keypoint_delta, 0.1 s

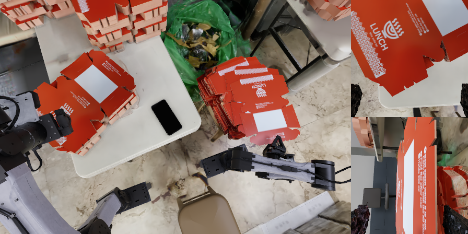R 516 957 144, 36 16 92, 3 98 -18, 69. L -352 513 123, -18 87 46, 94 0 35, 94. Camera 984, 0 96 27, 100 0 0

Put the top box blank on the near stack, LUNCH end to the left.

R500500500500504499500496501 L500500500
